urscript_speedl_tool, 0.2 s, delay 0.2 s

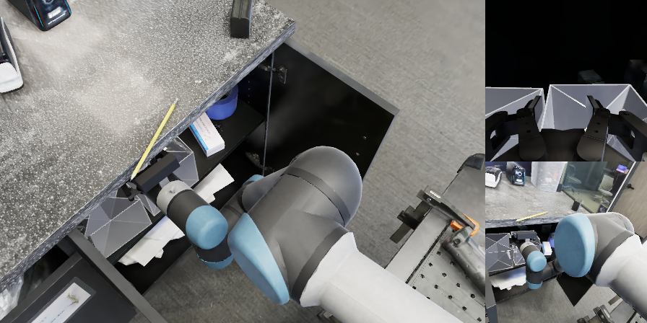R -249 977 518, -65 31 70, 73 0 68, 54. Camera 1154, 0 88 47, 100 0 0

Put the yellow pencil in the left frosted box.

speedl(in_tool([0.022, 0.006, -0.180, -0.13, 0.03, 0.04]), a=5)
rq_move(94)
